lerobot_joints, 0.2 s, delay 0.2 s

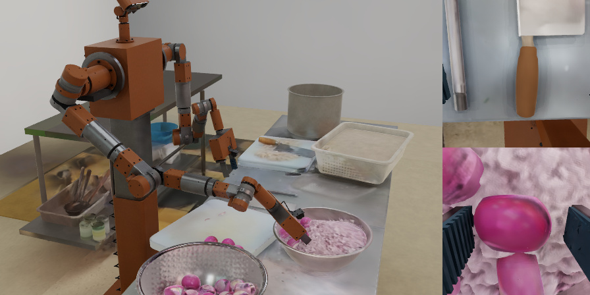R joints 147 -83 -83 -34 34 69 -55, 739 -251 121, 47 48 -74, 65 -76 -8, 53. L joints -94 -94 147 -126 13 121 -47, 350 185 116, 27 -2 -96, -3 -100 1, 87. Camera 988 -1677 933, -32 88 -34, 94 34 0
{"right_j1.pos": 147.4, "right_j2.pos": -82.9, "right_j3.pos": -82.6, "right_j4.pos": -34.0, "right_j5.pos": 34.0, "right_j6.pos": 69.2, "right_j7.pos": -55.3, "right_grip.pos": 61, "left_j1.pos": -93.8, "left_j2.pos": -93.8, "left_j3.pos": 146.6, "left_j4.pos": -126.5, "left_j5.pos": 13.5, "left_j6.pos": 121.4, "left_j7.pos": -47.4, "left_grip.pos": 99}

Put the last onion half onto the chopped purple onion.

{"right_j1.pos": 145.0, "right_j2.pos": -83.5, "right_j3.pos": -84.0, "right_j4.pos": -46.7, "right_j5.pos": 30.5, "right_j6.pos": 76.1, "right_j7.pos": -44.7, "right_grip.pos": 100, "left_j1.pos": -93.8, "left_j2.pos": -93.8, "left_j3.pos": 146.6, "left_j4.pos": -126.5, "left_j5.pos": 13.5, "left_j6.pos": 121.4, "left_j7.pos": -47.4, "left_grip.pos": 100}
